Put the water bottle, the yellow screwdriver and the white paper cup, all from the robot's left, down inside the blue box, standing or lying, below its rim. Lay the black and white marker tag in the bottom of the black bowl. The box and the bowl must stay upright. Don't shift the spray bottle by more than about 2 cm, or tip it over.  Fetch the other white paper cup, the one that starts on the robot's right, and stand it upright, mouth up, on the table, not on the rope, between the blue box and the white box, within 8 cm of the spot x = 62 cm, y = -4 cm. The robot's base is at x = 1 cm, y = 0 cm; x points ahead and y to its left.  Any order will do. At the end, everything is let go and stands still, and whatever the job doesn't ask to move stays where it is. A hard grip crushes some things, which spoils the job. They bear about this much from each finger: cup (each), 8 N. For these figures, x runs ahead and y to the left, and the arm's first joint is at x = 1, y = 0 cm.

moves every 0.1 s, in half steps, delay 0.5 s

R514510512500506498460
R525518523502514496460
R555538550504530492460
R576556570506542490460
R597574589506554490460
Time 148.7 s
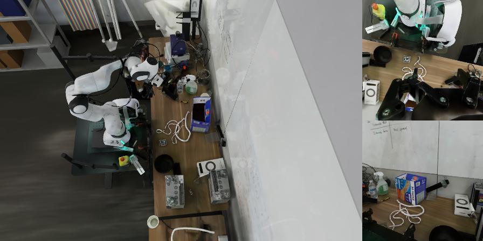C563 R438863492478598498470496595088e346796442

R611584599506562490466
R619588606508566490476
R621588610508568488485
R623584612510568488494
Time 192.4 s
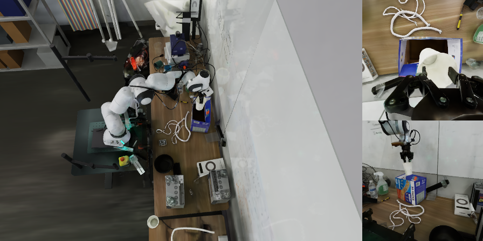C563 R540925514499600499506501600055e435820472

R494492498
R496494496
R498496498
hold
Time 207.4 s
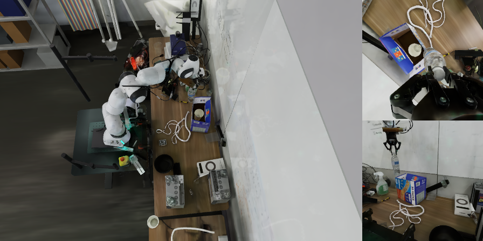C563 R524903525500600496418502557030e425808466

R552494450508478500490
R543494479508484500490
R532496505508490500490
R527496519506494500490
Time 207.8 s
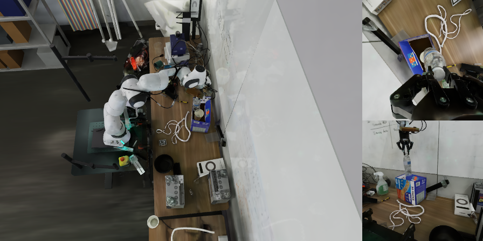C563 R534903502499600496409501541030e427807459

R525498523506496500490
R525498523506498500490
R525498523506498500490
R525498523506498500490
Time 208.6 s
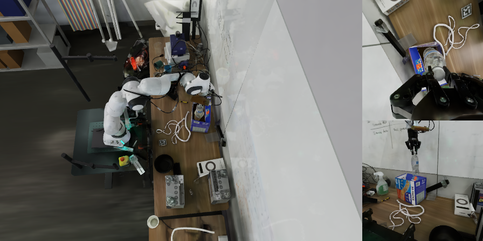C563 R538903492500600497405501532030e428808456

R500490498
R496492496
R494496496
R494500496
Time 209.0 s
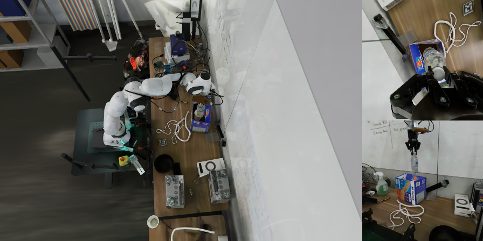C563 R541904495500600499405500531030e430809456

R494500498
R494500498
R494500498
R496500498
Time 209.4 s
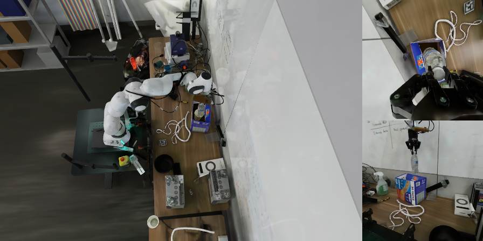C563 R541903495500600500405500531030e431810456

R496500498
R496500498
R496500498
R496500498
R496498498
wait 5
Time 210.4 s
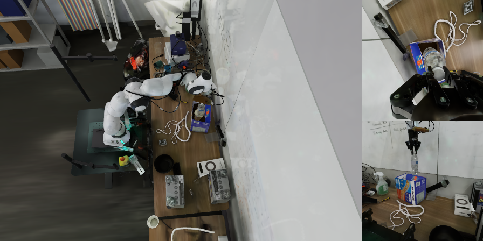C563 R541903495499600500405499531030e431810456

hold
hold
R504502500
R504520504
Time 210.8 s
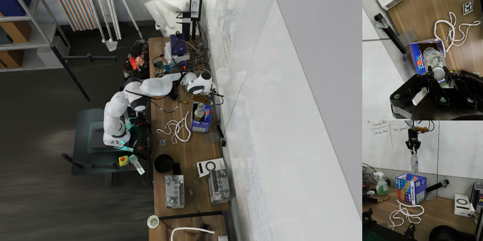C563 R541902495499600500405500531030e430810456

R504538506
R506572510
R510600512
R514620510
R516630506
R520630503
R522626499
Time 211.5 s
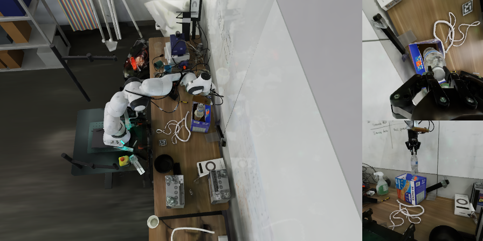C563 R539905495499600499405499531030e431810456

R522624497496504496490
R522622497496504496490
R522622497496504496490
R522620497496502496490
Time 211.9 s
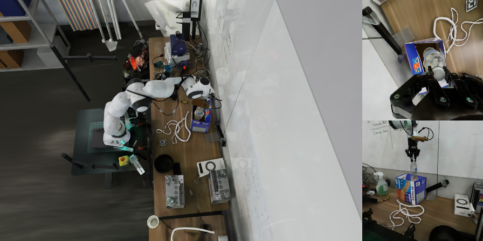C563 R539922496498600501405498530030e435814456

R520614497496502496490
R520606497496502496490
R520596499496502496490
R520588499496502496490
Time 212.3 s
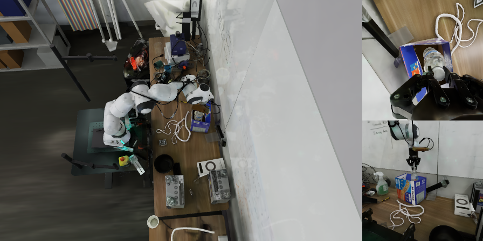C563 R539939496498600501405497531030e440820457

R520572501496502496490
R520560501494502496490
R522546503494502494490
R522540503494502494490
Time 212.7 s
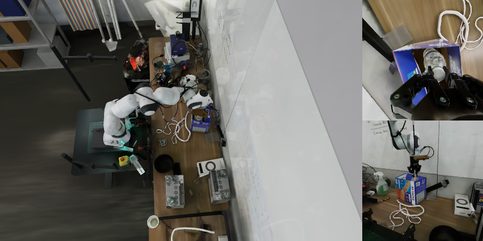C563 R539954495498600502405497531030e445826457

R522530503494502494490
R520524503494502496490
R520518503494502496490
R522516503494502496490
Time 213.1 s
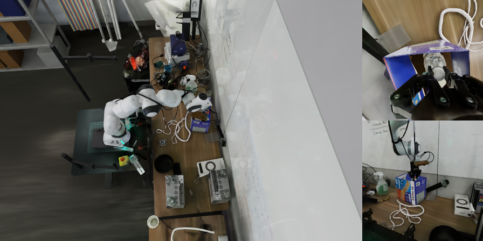C563 R538962494497600502405497531030e447830457

R522516503494502496490
R522516503494502496490
R518516505496502496516
R512514504498500498516
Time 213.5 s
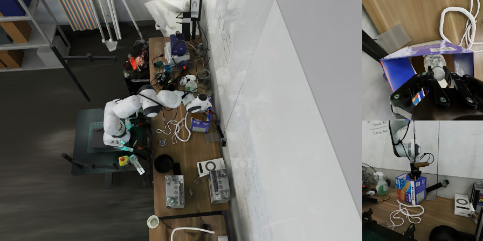C563 R538964494498600502405497531030e448832457

R508508504498500498515
R504502500500500500509
hold
R498496498
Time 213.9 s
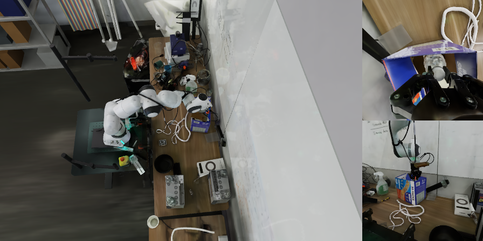C563 R540965494499600500405499531030e448833458

R496498498
R494498498
R494498498
R494498498
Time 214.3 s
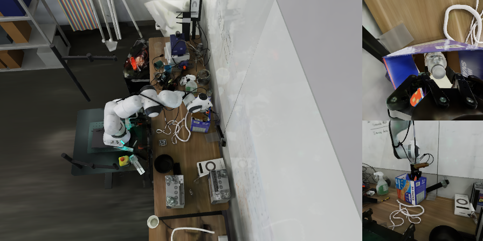C563 R541966495500600500405500532045e449835459

R494498498
R494498498
R494498498
R494498498
R494498500
R494498502
R494498502
R494496502
R496496502
R496496502
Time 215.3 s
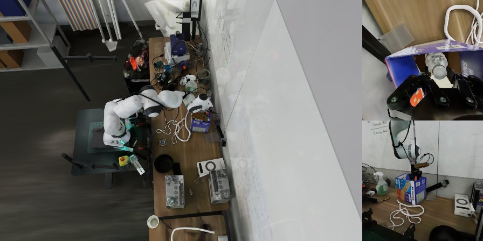C563 R541966495500600500405500532045e449835459

R498496500
R498496500
R498496498
R498496498
hold
